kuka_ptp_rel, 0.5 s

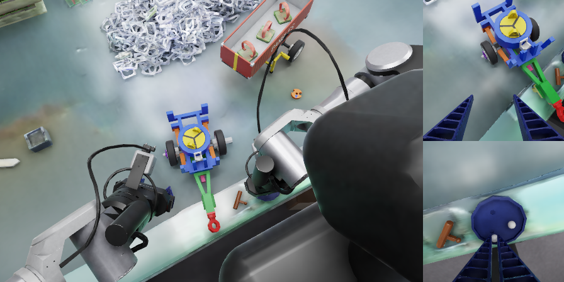R joints -62 -39 86 -119 -55 79 24, 182 -72 24, 0 -1 -100, -27 -96 1, 11. L joints -68 95 -92 -139 40 30 45, 312 185 153, 40 -41 -82, -71 -71 0, 65. Camera 92 151 918, 31 -17 -94, -48 -88 0

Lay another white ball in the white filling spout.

R: PTP_REL {A1 -10.35, A2 -1.28, A3 -12.62, A4 -7.44, A5 -16.45, A6 11.14, A7 3.54}
R: GRIP(0.0)
L: GRIP(64.8)
